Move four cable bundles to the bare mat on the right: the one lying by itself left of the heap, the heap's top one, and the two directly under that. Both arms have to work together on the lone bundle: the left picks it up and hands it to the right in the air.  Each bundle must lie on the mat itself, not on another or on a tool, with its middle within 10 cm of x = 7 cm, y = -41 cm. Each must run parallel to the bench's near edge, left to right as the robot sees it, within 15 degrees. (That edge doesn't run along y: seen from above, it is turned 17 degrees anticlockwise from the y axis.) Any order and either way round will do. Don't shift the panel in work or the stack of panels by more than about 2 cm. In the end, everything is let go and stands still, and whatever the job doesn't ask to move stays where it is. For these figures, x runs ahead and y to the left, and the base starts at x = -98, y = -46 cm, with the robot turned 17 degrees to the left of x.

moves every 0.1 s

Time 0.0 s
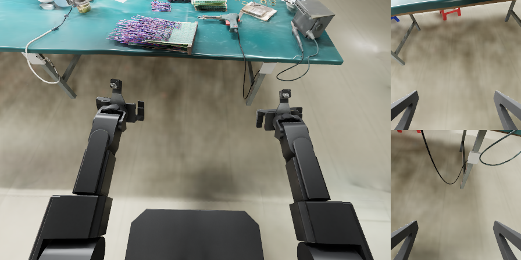C560 R577632349510555583599485499099e581606232 L441627352494551586599513500099e433606234

R500493500e500493500 L500493500e500493500 B500500498
R504485500e501486499 L500490498e500486499
R504478500e501479499 L500483498e500480499
R503473500e501473499 L500476499e500474499
R503469499e501469499 L500472499e500469499
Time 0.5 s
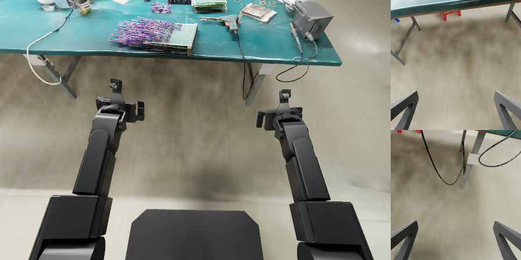C560 R577632349510555583599485499099e581606232 L441627352494551586599513500100e433606234

R503464499e501465499 L500468498e500465499
R503461500e501461499 L500464499e500462499
R502456501e500458500 L500461499e500458499
R504456501e500454499 L499462499e500454499
R504456501e500450499 L499462499e501450498
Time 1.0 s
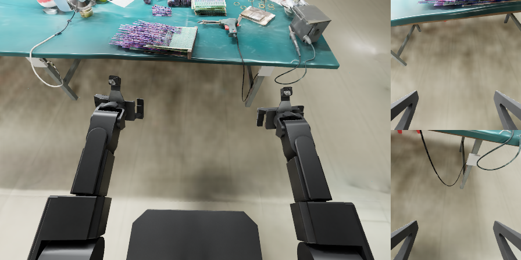C560 R578629346510556582599485498099e582606230 L443623351494552585599513499100e433606233

R505456501e499446499 L499462500e502446498
R504455501e498442499 L500461500e503443498
R504455502e497439499 L499460501e504439498
R504454502e496435499 L499459501e505435498
R505461502e495438499 L499466502e506438498
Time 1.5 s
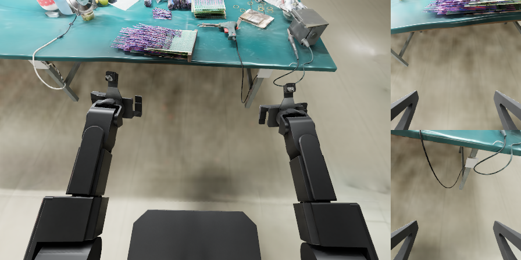C560 R575626350509557582599485499099e583606234 L440620352492552585599513501100e431607235

R504467503e493442498 L500472503e507442498
R504466502e492438498 L500471502e508438498
R504469502e492441498 L500474501e508441498
R504465502e492437498 L500470502e508437498
R504469502e492440498 L500473501e508440498
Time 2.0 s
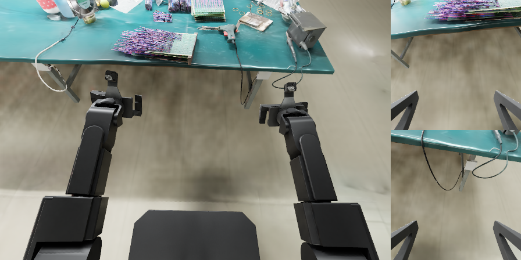C560 R574625344510556582599485498099e580606227 L439619348494551586599513499100e429606231

R504464502e492436498 L500469502e508436498
R504467502e492439498 L499472501e508439498
R504470502e492442498 L500475502e508442498
R504466502e492438498 L499471502e508438497
R504470501e493441498 L499474501e508441497
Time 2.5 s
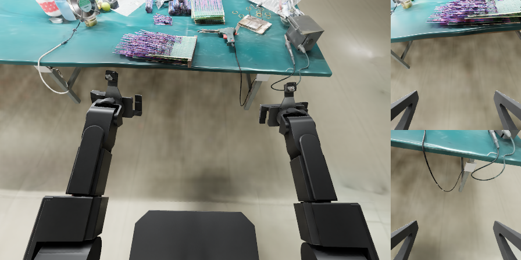C560 R578625348510556582599485498099e584606232 L442619353494551586599513499100e432606236

R504465502e492437498 L499470501e508437497
R504469502e492440498 L499473501e508440497
R504464502e492436498 L499469501e508436497
R504467502e492439498 L499473501e508439497
R504470503e492442498 L499475502e508442497
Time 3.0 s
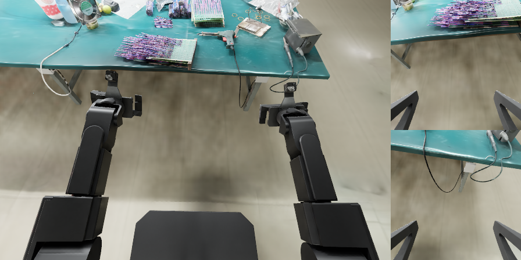C561 R580627346510556582599485498099e585608229 L444620350494551586599513499100e434608233

R504466502e492438498 L499472501e508438497
R504469502e492441498 L499474501e508441497
R504465502e492437498 L499470501e508437497
R504469502e492440498 L499474501e508440497
R504464502e492436498 L499469501e508436497
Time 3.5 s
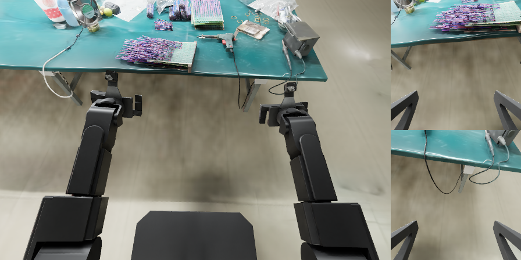C560 R578625347511556582599485497099e583606230 L442619352495552585599513498100e431607235

R504468502e492439498 L499473501e508439497
R504470503e492442498 L499475502e508442497
R504467502e492438498 L499472501e508438497
R504469502e492441498 L499475501e508441497
R504465502e492437498 L499470501e508437497
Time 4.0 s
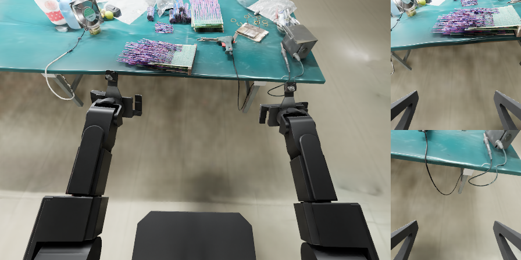C560 R577626347511556582599485497099e582607230 L441620352495551586599513498100e430607235

R504469502e492440498 L499473501e508440497
R504467502e492439498 L499472501e508439497
R504470502e492442498 L499476501e508442497
R504473502e492445498 L499478501e508445497
R504477502e492448498 L499481501e508448497
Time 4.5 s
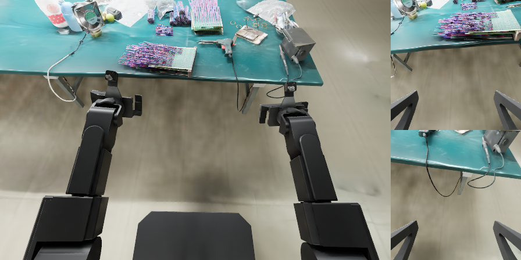C560 R582624347511555583599485497099e587606230 L446619352495551586599513499100e435606235

R504478501e493451498 L499484500e508451497
R505482500e494453498 L499485500e508454497
R504483500e494456499 L500485499e507456497
R502484500e494459499 L500484499e506459498
R501483500e494462499 L500484499e506462498
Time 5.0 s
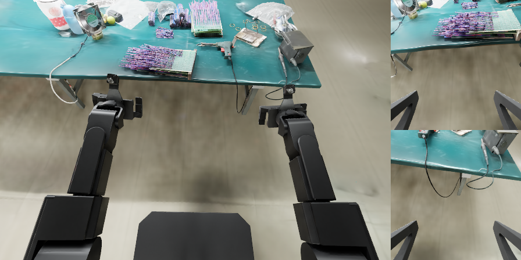C560 R577628347510555583599484498099e582606230 L440623351493551586599513500100e431607233

R500483500e494465499 L500484499e506465498
R499483500e494468499 L502484499e506468498
R499484499e494471499 L502484500e506471499
R500484499e496474499 L501483500e504473499
R501483499e497476499 L499483500e502476499
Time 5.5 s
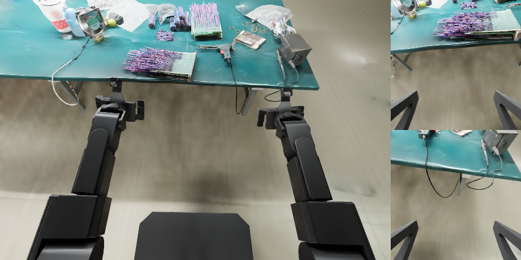C560 R577632349510555583599484499099e583608232 L441627352493551586599513500100e433608234

R500483500e498479500 L499482500e501478499
R499484500e499481500 L499484500e501481500
R499487500e499484500 L500486500e501484500
R499490500e499487500 L499489500e501487500
R499492500e499490500 L500492500e501490500
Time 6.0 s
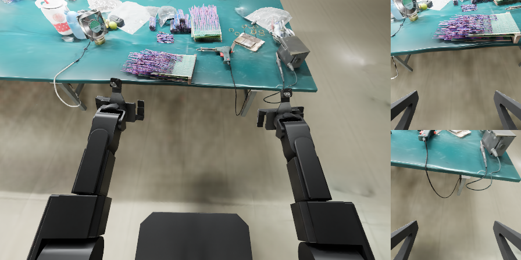C560 R577633348510556582599484498099e581608231 L440628352494551586599513500100e432608233

R499495500 L500495500
R499497501 L500497501
R499498501
R499498500
hold
R499498501
R499498501
hold
B505501500
B510502500
B514503500
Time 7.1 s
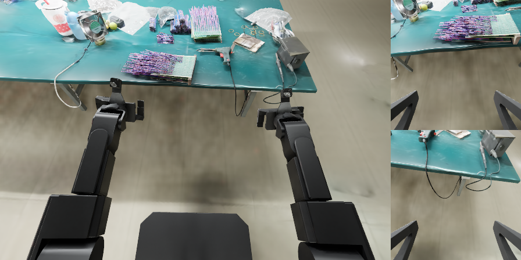C560 R577633348510555583599484498099e581608231 L440628352494551586599513500100e432608233

B518504500
B520505500
B520506500
B520506500
B520506500
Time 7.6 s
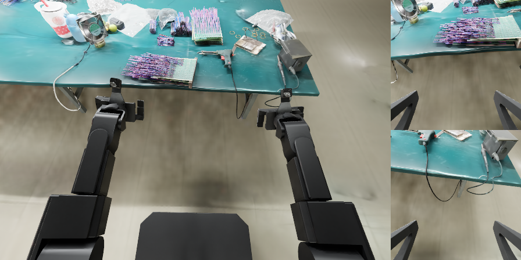C561 R577633348511555583599484498099e581608231 L441628352494551586599513499100e432608234

B520505500
B520505500
B520505500
B520505500
B520506500
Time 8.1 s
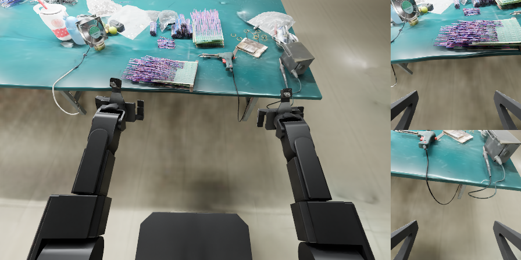C560 R580636347510555583599484498099e584611230 L443631351494551586599513500100e435612233

B519506500
B519506500
B519505500
B520505500
B520505500
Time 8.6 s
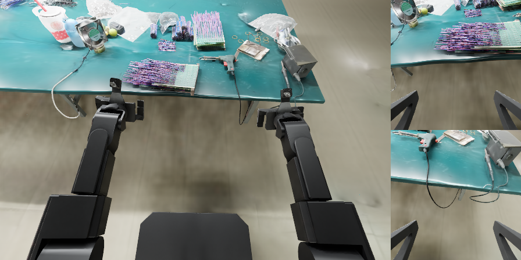C561 R575634348511555583599484497099e578609230 L439629353494551586599513499100e429609235

B520505500
B520506500
B520506500
B520506500
B520505500
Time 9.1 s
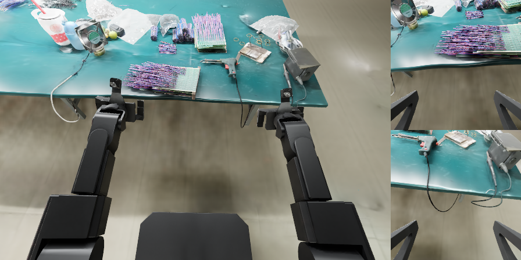C560 R576630348511555583599484498099e580605231 L439625353494551586599513499100e430605234

B520505500
B520505500
B520505500
B520506500
B520506500
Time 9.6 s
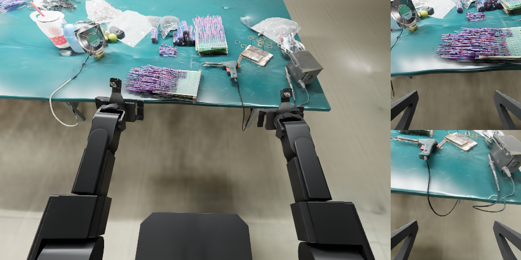C560 R572630349510555583599484498099e577605232 L436625353493551586599513500100e428605234

B519506500
B519505500
B519505500
B520505500
B520505500
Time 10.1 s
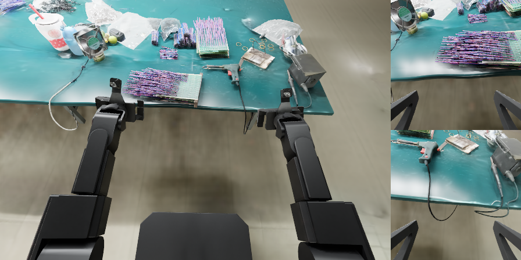C561 R577630348509555583599484500099e583605231 L440625349492551586599513502100e434606231

B520506500
B520506500
B520506500
B520505500
B520505500
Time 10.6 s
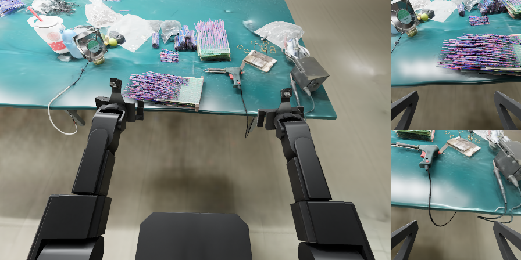C560 R576629349510555583599484498099e581604232 L440625353494551586599513500100e431605235

B520505500
B520505500
B520506500
B520506500
B520506500
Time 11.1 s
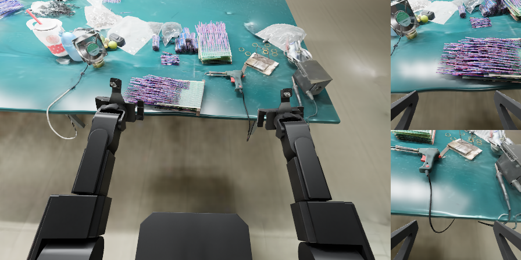C561 R578631342511555583599484497099e581606225 L441626347494551586599513499100e432607229

B520505500
B519505500
B519505500
B519505500
B520506500
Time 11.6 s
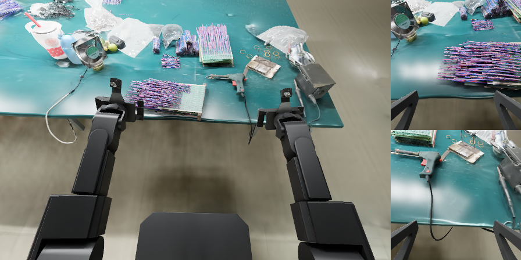C560 R578632346511555583599484497099e581607229 L441627352495551586599513498100e431607234

B520506500
B520506500
B520505500
B520505500
B520505500
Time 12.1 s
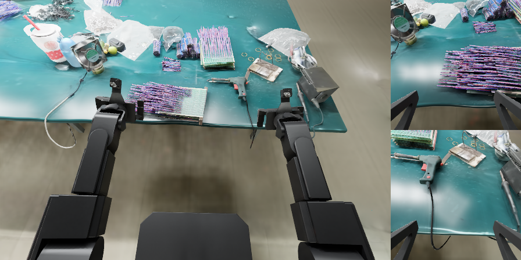C561 R578632346511555583599484497099e581607229 L441627352495551586599513498100e432607234

B520505500
B520506500
B520506500
B520506500
B520506500
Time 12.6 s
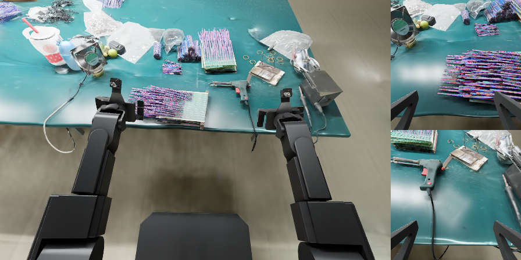C560 R574631350510555583599484499099e579606233 L438626353493551586599513500100e430607235

B520505500
B519505500
B519505500
B519505500
B520505500
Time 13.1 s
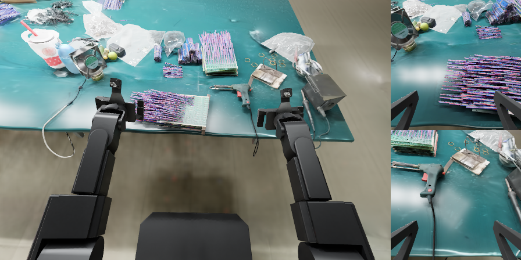C560 R577633347510555583599484498099e581608230 L440628351494551586599513499100e432608233

B520506500
B520506500
B520506500
B520505500
B520505500
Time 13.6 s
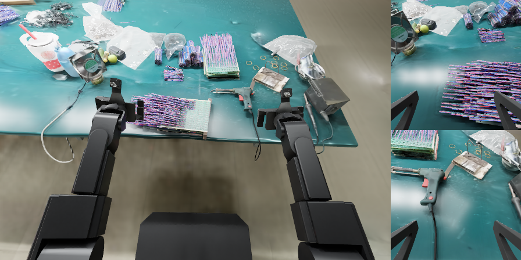C561 R575632350511555583599484498099e579607233 L438627355494551586599513499100e429607237

B520505500
B520505500
B520506500
B520506500
B520506500
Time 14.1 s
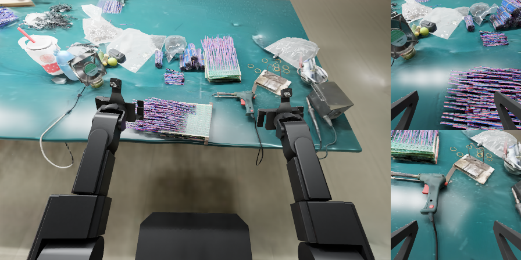C560 R576635348511555583599484498099e580610231 L439631353494551586599513499100e430611234

B519505500
B519505500
B519505500
B520505500
B520506500
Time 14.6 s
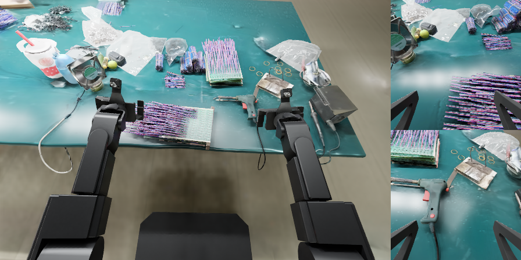C560 R578631348511555583599484497099e581606231 L441626353494551586599513499100e432606235

B520506500
B520506500
B520506500
B520505500
B520505500
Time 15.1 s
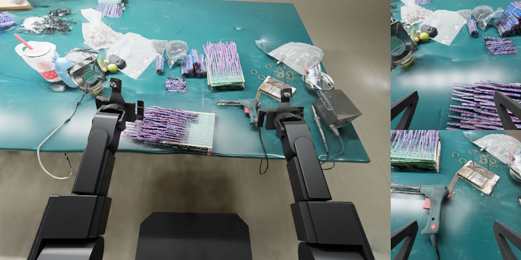C561 R576636344510555583599484498099e581611227 L440631348493551586599513500100e432611230

B520505500
B520505500
B520505500
B520506500
B519506500
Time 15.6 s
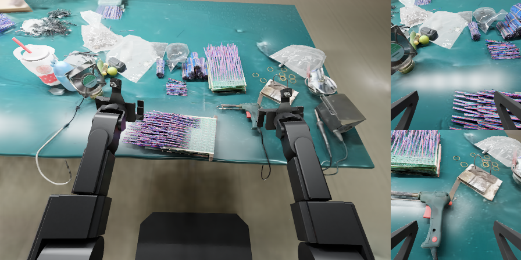C560 R576631349510555583599484498099e581606232 L440626353494551586599513500100e432606235

B519506500
B519505500
B520505500
B520505500
B520505500
